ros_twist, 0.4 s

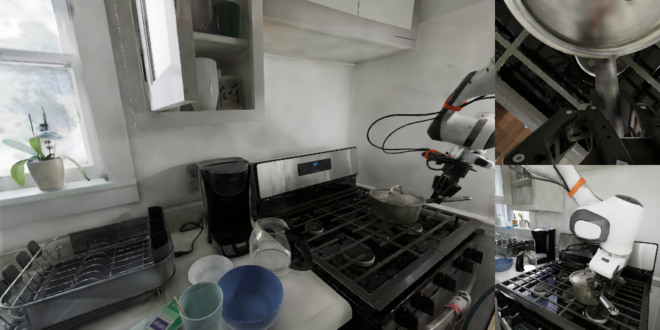R 328 -366 131, 23 19 -95, 63 -77 0, 25. Camera 53 673 481, 85 -48 -23, -50 -86 -4

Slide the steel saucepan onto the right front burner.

twist: {linear: {x: -0.048, y: -0.078, z: -0.009}, angular: {x: 0.01, y: -0.01, z: 0.03}}
gripper: {position: 0.000}
